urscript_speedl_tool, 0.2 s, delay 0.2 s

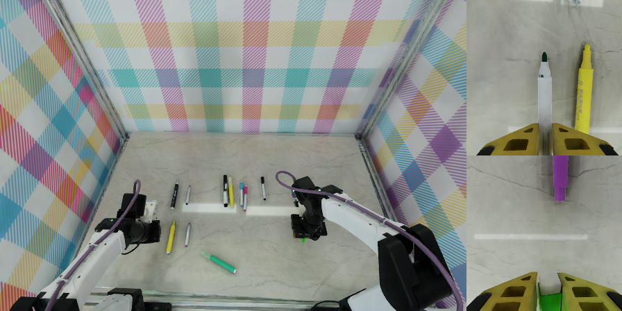R 214 805 310, -5 100 -1, 100 5 -3, 12. L -285 800 321, 4 94 35, 100 -5 2, 8. Camera 868, -1 77 63, 100 2 0

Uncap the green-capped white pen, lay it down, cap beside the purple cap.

speedl(in_tool([0.001, 0.000, 0.041, 0.00, 0.00, -0.01]), a=5) # right
rq_move(255) # right
speedl(in_tool([-0.011, -0.001, 0.035, 0.00, 0.00, -0.01]), a=5) # left
rq_move(255) # left
